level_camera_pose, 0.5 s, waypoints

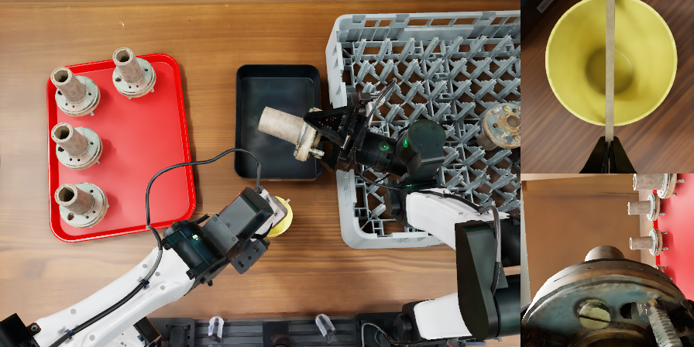R 85 697 296, -95 1 32, 0 100 -3, 92. L -16 818 138, 29 92 27, 67 0 -74, 4. Camera 909, 0 95 30, 100 0 0
R521674324405501532500600497092 L496704285529592527567500426004

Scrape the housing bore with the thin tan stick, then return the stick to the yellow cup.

R521674324405502532500600497052 L496704285530591527567500426000
